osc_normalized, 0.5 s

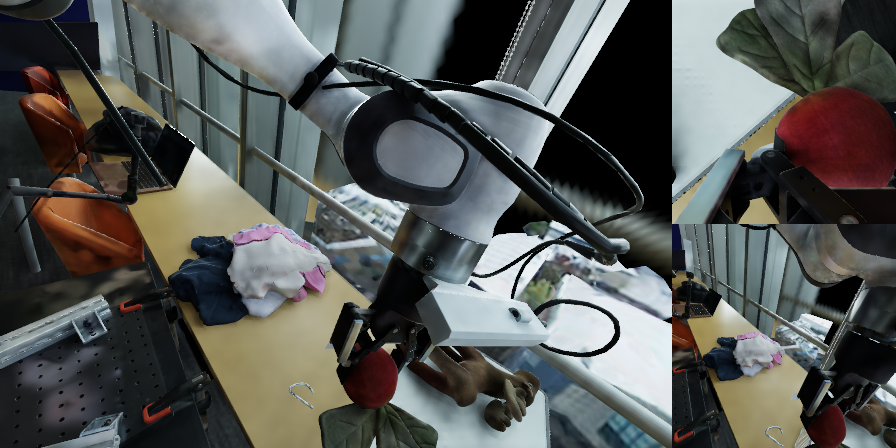R 515 -334 249, -26 -7 -96, -91 34 22, 70. Camera 310 -425 578, 60 62 -51, 78 -59 21

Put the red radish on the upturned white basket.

[0.205, -0.259, -0.080, 0.018, -0.012, 0.092, 0.33]
